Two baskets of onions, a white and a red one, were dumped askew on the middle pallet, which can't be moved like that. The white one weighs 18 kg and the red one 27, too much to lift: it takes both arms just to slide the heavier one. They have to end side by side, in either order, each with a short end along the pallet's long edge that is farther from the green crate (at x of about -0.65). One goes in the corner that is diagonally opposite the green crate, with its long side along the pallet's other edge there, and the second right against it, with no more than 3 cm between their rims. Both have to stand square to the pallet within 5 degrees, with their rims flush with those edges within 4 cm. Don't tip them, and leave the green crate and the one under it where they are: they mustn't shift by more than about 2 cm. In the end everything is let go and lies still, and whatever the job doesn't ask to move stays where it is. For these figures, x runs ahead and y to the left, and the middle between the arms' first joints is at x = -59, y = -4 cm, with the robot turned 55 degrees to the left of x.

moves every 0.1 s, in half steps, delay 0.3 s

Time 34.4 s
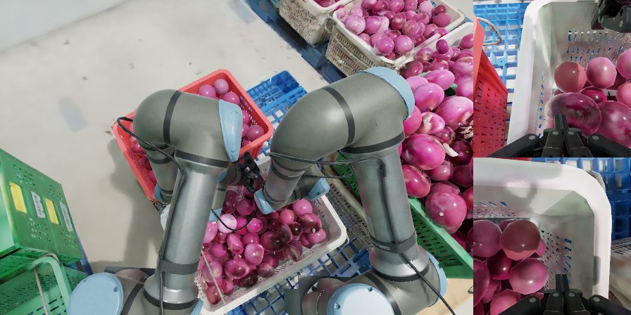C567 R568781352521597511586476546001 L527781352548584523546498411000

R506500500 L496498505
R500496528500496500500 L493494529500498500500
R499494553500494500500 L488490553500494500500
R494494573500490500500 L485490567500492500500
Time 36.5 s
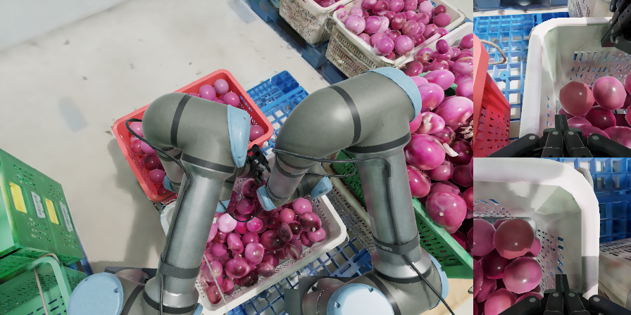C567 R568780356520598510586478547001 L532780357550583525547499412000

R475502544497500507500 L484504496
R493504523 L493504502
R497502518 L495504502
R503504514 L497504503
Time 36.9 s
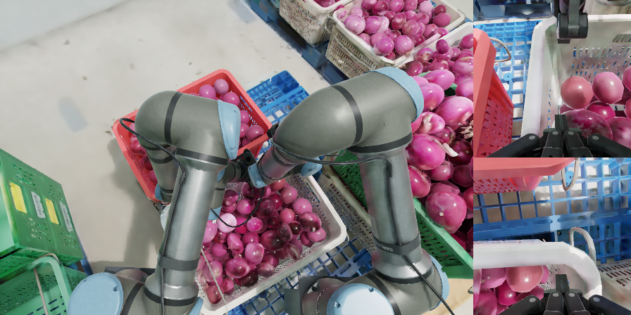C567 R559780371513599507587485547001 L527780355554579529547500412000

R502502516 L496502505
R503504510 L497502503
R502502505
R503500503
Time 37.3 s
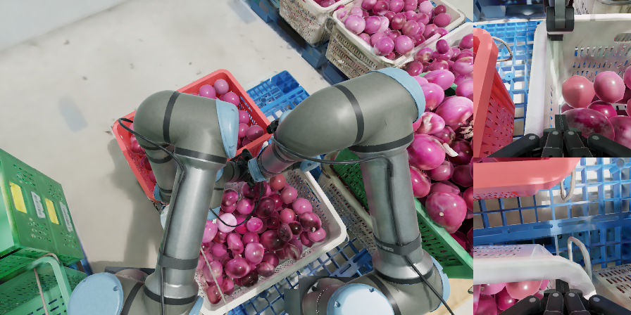C567 R559780374512599507587486547000 L526780356554579529547500412000

R503500503
R503500503
R503500503
R503500503
R503500503
R503500503
R503500503
R503500503
R503500503
R503500503
R500500504 L499500502
R500500506 L498500506
R494496538501496498500 L495498530500496500500
R489492573501492498500 L493496557500490500500
R500500500500500500500 L500500500500500500500
R500500500500500500500 L500500500
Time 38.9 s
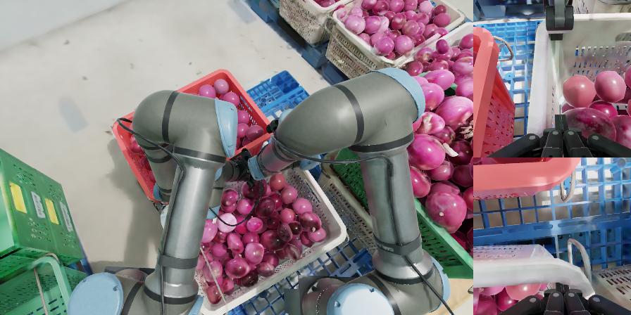C567 R559780374512599505587487547000 L526780356555579528546499411000

R506502485 L494494466
R505500482 L495494457
R497500503 L495496462
L501502492
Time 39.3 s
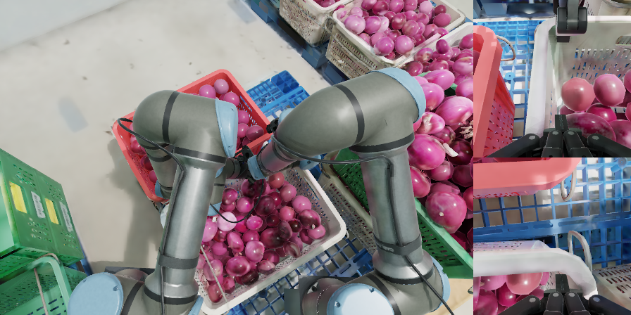C567 R560780371513599504587487547001 L527780358555579528548498412000

hold
hold
hold
hold
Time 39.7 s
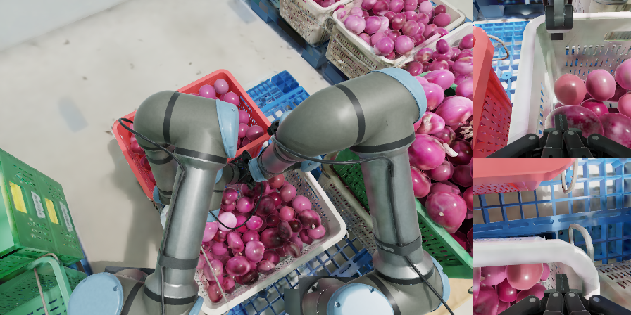C567 R559780371513599504587487547001 L526780353555579528546499411000

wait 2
R489502517502500501500 L499500515500496500500
R480504535504498500500 L497500531502494501500
R485502533 L494500532
R500500517 L494500521
R506496507 L495498509
R505494508 L499496508
R497490542502496501500 L497494535500496500500
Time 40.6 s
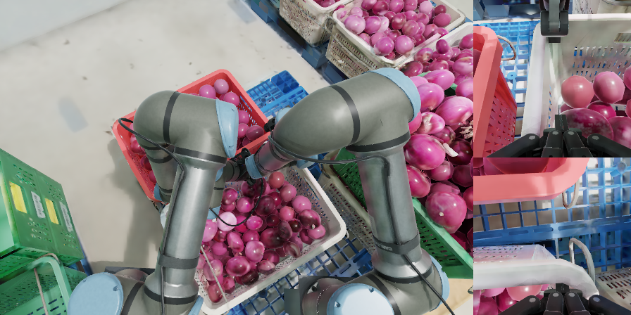C567 R557781376513599506587486548001 L526780357554579530549500413000

R492488576502492501500 L495492562500492500500
R500500500500500500500 L500500500500500500500
R500500500 L500500500
R504502491
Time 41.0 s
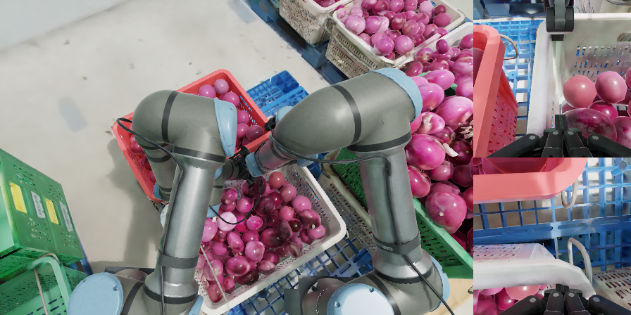C567 R558781375513599504586486548001 L526781358554579529549499413000

R504504489
R500500500
hold
hold
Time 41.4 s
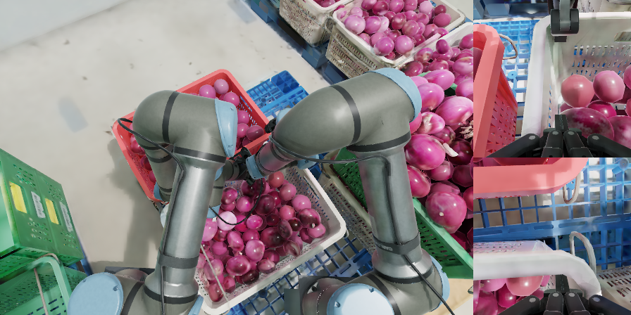C567 R557781375513599505586486548001 L526781358554579530549500413000

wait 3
R520496465503500497500 L503498503
R539492431507498492500 L507496505
R550492420508498490500 L507496509
R542494439507500492500 L508494514
R527498469 L502494516
R515498489 L499494513
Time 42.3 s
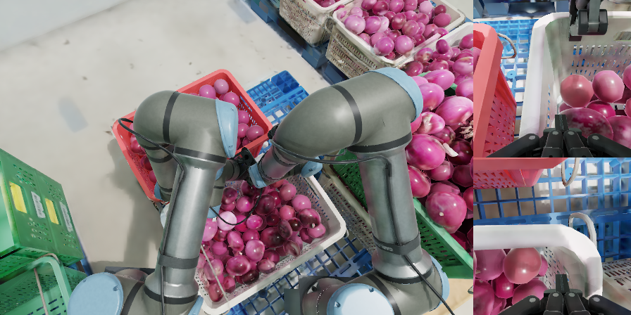C567 R563780365517598508585481549001 L526781358554579529549499413000

R507494537500496500500 L497492542500496500500
R510492570 L499488570500494500500
R507494578500494500500 L499488577502494501500
R500500500500500500500 L500500500500500500500
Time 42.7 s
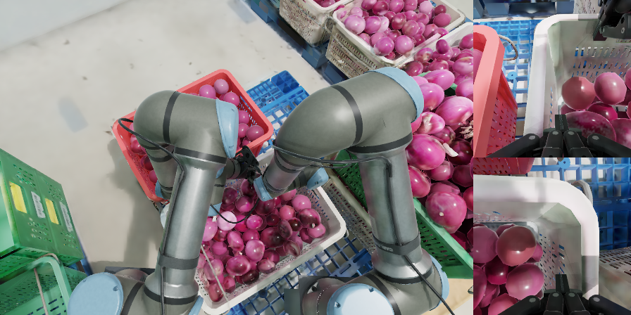C567 R567780362518598509585479548000 L526781360554579529549499413000

R500500500 L500500500
R501500475 L496498481
R510500469 L491500484
R497498497
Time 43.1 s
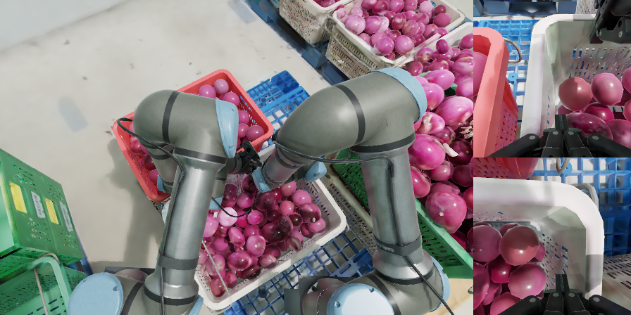C567 R565780367517598508584481551001 L528781363554580527549496413000

R499498504
R499498504
hold
hold
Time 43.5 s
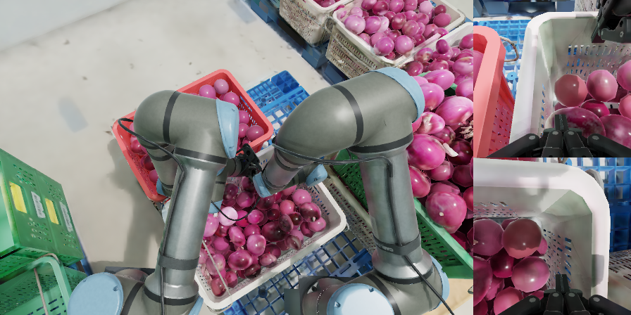C567 R566780363518598508585480550001 L527781361554580528549498413000

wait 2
R516498485505498493500 L521496523503498499500
R533498470511500487500 L543494544504498500500
R537498469511500487500 L546494548
R526502482507500492500 L530498533
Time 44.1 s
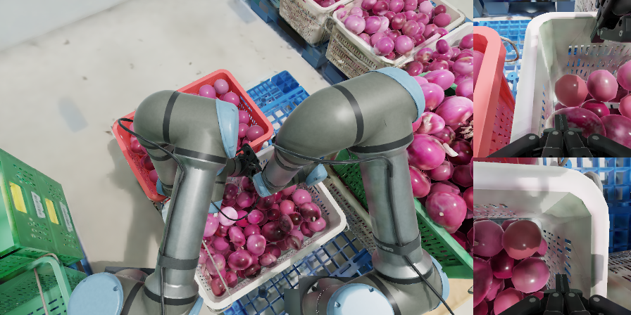C567 R566780363518598509584480550001 L528781361554579528549498413000

R515502495 L511498517
R511504498 L503496514
R502500533498496499500 L489494534500494500500
R497498565500492500500 L482490564501490498500
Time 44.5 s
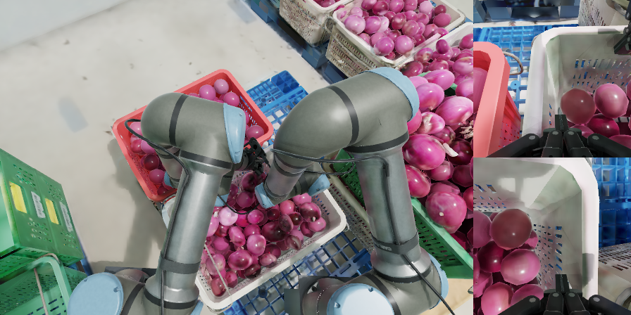C567 R571780359524596515583471549001 L534780368554579530550499413000

R494496560500492500500 L483488562503490499500
R500500500500500500500 L500500500500500500500
R500500500 L500500500
R503502463 L502496490
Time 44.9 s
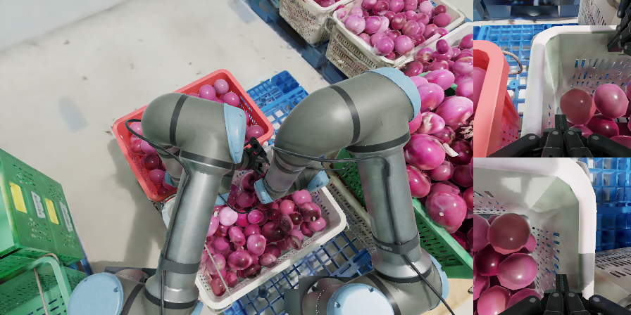C567 R570780363524596514581472551001 L534781369554579529550498414000

R509502471 L501498475
R500500494 L506496483
L504496495
L501496503
